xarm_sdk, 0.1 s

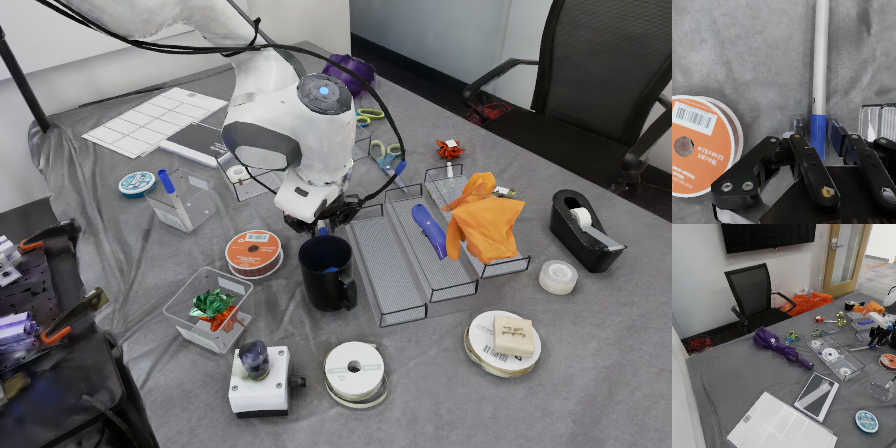R 583 -189 20, 10 30 -95, 93 -37 -2, 32. Camera 273 -745 601, 39 64 -66, 82 -57 -6
arm.set_servo_cartesian([583.4, -189.1, 20.2, -179.0, -18.4, 68.1])
arm.set_gripper_position(313)

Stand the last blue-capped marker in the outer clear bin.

arm.set_servo_cartesian([586.1, -190.3, 19.1, -179.7, -17.8, 67.9])
arm.set_gripper_position(4)
